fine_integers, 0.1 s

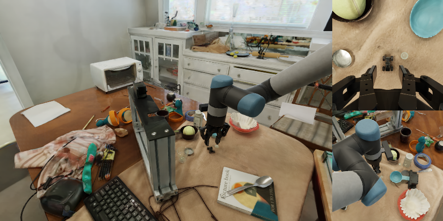R 590 29 60, 0 0 -100, -51 -86 0, 41. Camera 295 576 579, 63 -58 -51, -68 -73 -2
58951,2923,6033,30277,-8338,-57,4055

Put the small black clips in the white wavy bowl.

58930,2927,3841,30279,-8325,-99,4015
